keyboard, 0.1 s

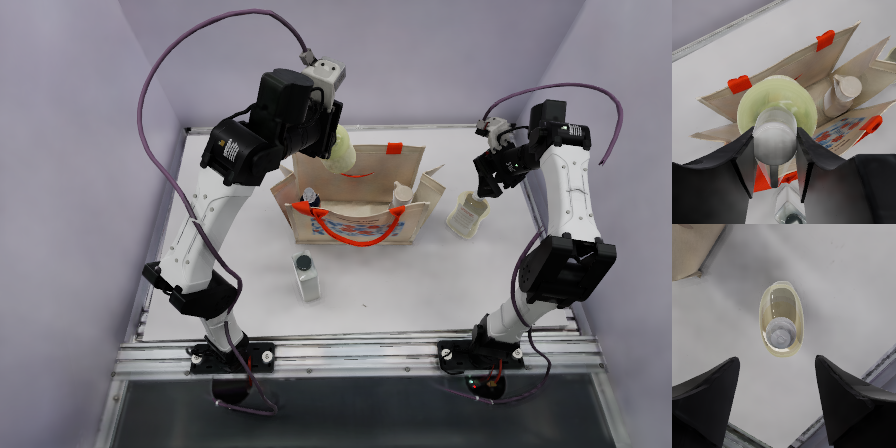R 373 732 532, -34 86 39, 76 1 65, 64. L -22 522 498, 42 47 78, 88 0 -48, 29. Camera 963, 0 87 50, 100 0 0

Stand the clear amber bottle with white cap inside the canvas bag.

R> a1 f7 w2 L> d3 f15 w4 k2 q1 j1 x29
